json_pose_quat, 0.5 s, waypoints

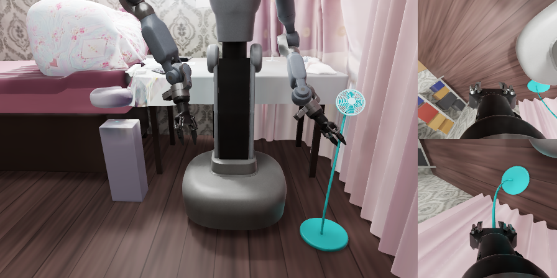R -262 -499 -241, -41 -61 -68, 80 12 -59, 59. L -474 177 -146, -51 -20 -84, 75 -58 -32, 69. Camera -1553 -3 353, 91 8 -40, 8 -100 -3
{"right": {"position": [-0.262, -0.499, -0.241], "rotation": [0.009, 0.530, 0.747, -0.401], "gripper": 0.059}, "left": {"position": [-0.474, 0.177, -0.146], "rotation": [0.035, -0.842, -0.459, 0.282], "gripper": 0.069}}

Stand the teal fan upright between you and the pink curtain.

{"right": {"position": [-0.256, -0.492, -0.247], "rotation": [0.014, 0.540, 0.746, -0.389], "gripper": 0.069}, "left": {"rotation": [0.033, -0.843, -0.455, 0.284]}}
